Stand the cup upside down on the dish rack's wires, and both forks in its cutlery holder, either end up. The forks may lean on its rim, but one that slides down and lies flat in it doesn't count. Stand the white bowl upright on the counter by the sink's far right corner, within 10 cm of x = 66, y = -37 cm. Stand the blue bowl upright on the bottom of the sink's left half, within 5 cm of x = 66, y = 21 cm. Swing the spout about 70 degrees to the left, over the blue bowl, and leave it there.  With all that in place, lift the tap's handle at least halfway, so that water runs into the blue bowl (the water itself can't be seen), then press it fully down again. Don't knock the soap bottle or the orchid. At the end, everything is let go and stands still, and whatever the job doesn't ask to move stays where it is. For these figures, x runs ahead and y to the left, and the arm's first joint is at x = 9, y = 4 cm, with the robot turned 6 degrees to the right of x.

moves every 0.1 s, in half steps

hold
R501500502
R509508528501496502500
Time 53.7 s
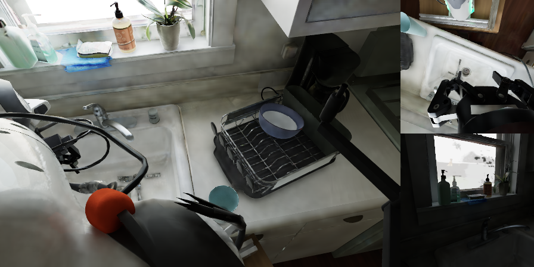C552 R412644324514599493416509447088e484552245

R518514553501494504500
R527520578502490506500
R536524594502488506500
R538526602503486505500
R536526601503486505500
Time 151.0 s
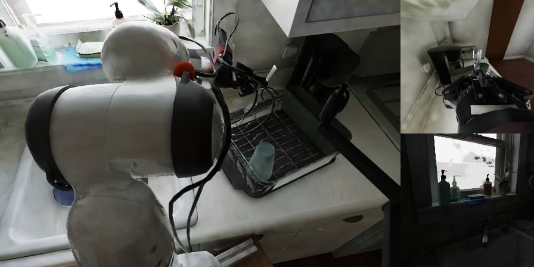C552 R551632406596526508507504400016e478558296

R571492549494492494490
R573492552493490493490
R581492557493490493490
R566492550494490494490
R569492550494490494490
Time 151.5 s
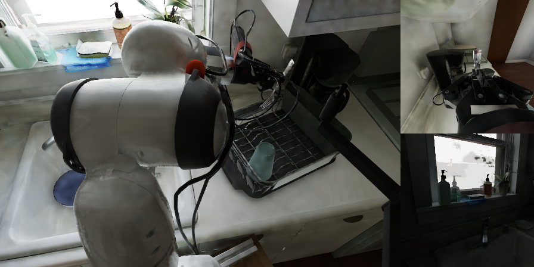C552 R565631412597523510510502400016e480561302

R571492554494490494490
R581492557493490493490
R569492550494492494490
R572494551493492493490
R574494554491490494490
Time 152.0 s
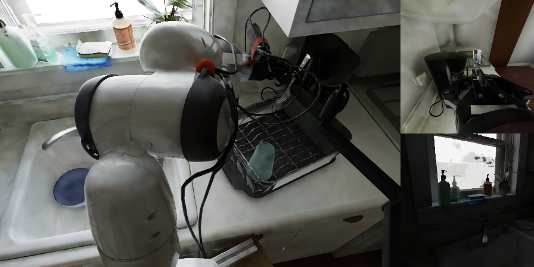C552 R579630417597520512512500401016e483565308

R583492560491488494490
R569492553494490494490
R570492552494490494490
R563492552494490494490
R560492551494490494490
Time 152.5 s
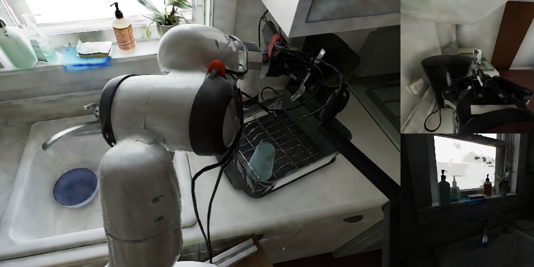C552 R592630423597518515515497401016e487570314

R555492547494492494490
R542494542494492494490
R534494540494492494490
R529494536495492496490
R524494532495492496490
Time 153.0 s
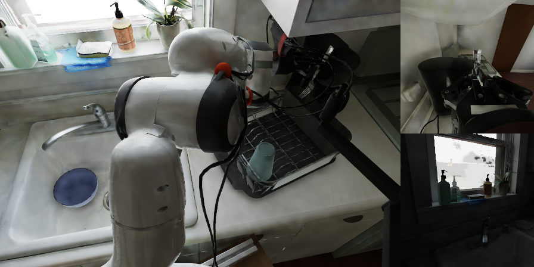C552 R600630427597516516517496401016e490574319

R523492531496492498490
R522492529496492498490
R520492527496494498490
R520494527495494496490
R515496523496494498490
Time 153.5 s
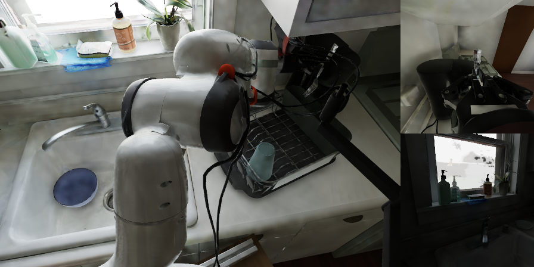C552 R603629429597515516517495402016e491576320

R510496522496494498490
R506496520496494498490
R503494519497494499490
R502494518497494499490
R501494516497494499490
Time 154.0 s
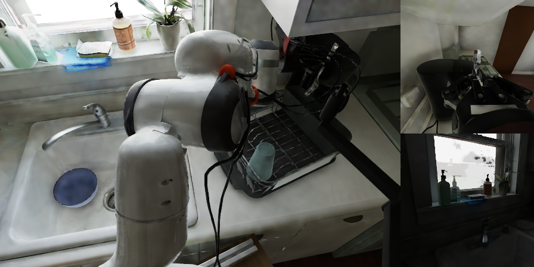C552 R604629430597515517518495402016e492577321

R503496512497496499490
R501498509
R501500504
hold
hold
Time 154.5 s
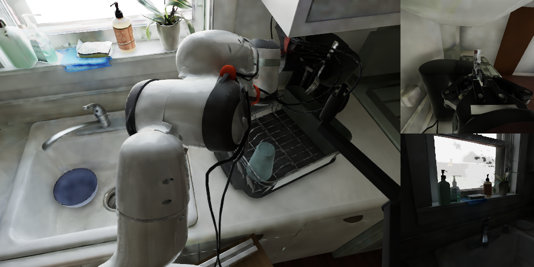C552 R605629431597515518520494402016e492577322

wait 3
R500506500
R500512500
R500540500498500504490
R499566498497500507490
R499588498496500508490
R498600497498502508490
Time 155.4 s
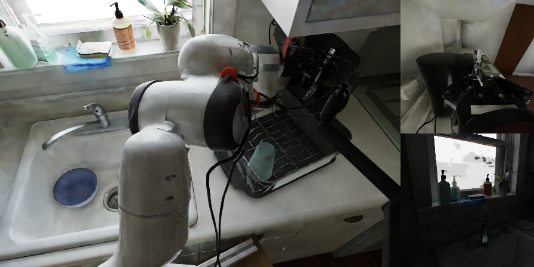C552 R605637432597517519521490403016e493580324

R498598497501502509490
R497586495503502508490
R498564497504502507490
R498550497505502504490
R498540497505502504490
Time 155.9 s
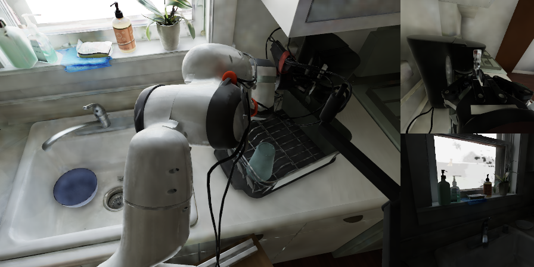C552 R604652431596521518521489403016e493585327

R499534498505502504490
R499526498507502503490
R499522498507502503490
R500520500507502503490
R498520501507502503490
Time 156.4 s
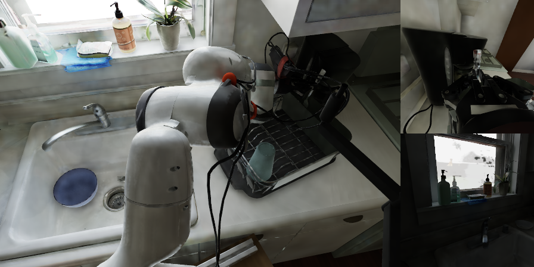C552 R604656431596522518521489403016e494586328

R498518501506502501490
R500518500
R500518500
R500512500
R500508500506502501490
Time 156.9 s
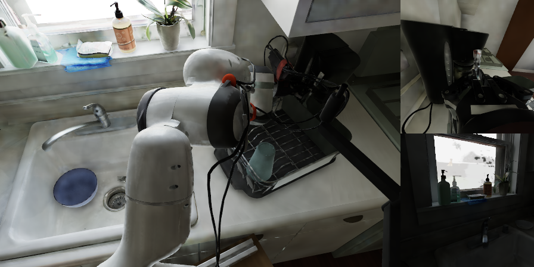C552 R604659431596522518521489403016e494588329

R500502500506502501490
R500500500506502501490
R499500498506502501490
R499502498506502501490
hold
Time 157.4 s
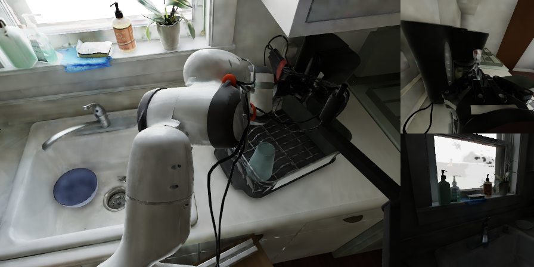C552 R604660431596522518521490403016e494588329

hold
hold
hold
hold
hold
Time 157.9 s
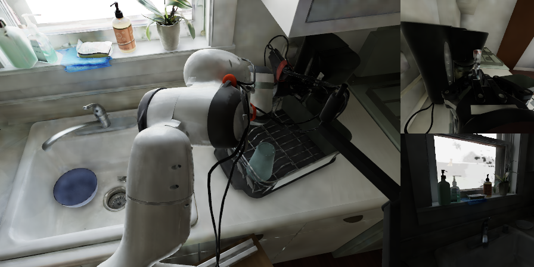C552 R604660431596522518520492402016e494588329

R501498497500500500516
R501498497500500500516
R484488494500500500516
R466478492500500500508
R442462485
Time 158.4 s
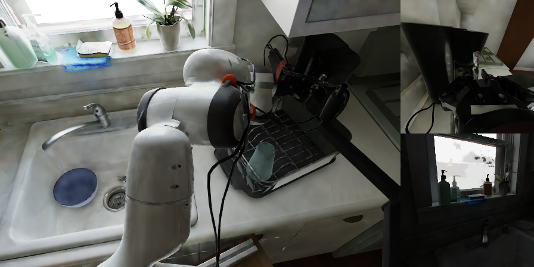C552 R603659432596522518521492402032e493587329

R421450478498502501500
R404456463497502509500
R394468448497502517500
R396480437493504522500
R397490427490504525500
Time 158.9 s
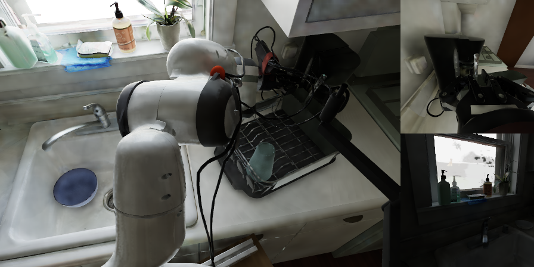C552 R588652431595526519521495402032e488578323

R396496423490504528500
R396500423491504530500
R395502421489504531500
R395502421489504531500
R396502423489504531500
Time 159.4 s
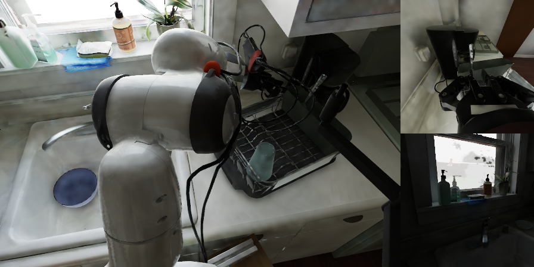C552 R571652423590541517520497402032e484568313

R396502423489504531500
R396504423488504529500
R399504423490502528500
R397504424490502528500
R399504423491502530500
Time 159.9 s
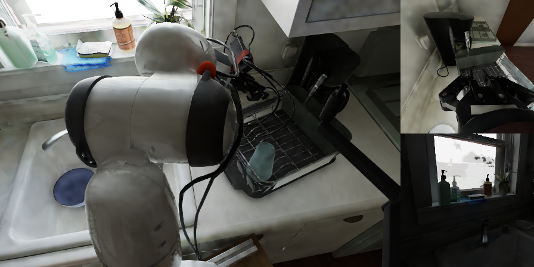C552 R553652415582556514518498402032e482561303

R400504425491502530500
R398506426491500530500
R399508428491500530500
R399510428491500530500
R400514432491500530500
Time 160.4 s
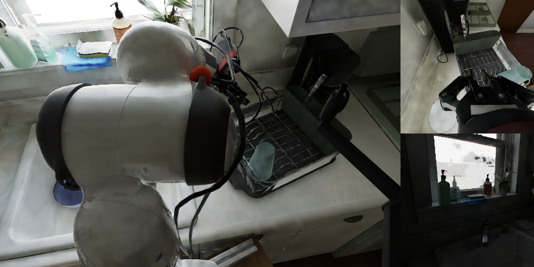C552 R536653408572569512517499401032e481556294

R399516435491500530500
R400518436490500528500
R400522439490500528500
R398526443490500528500
R400528446490500528500
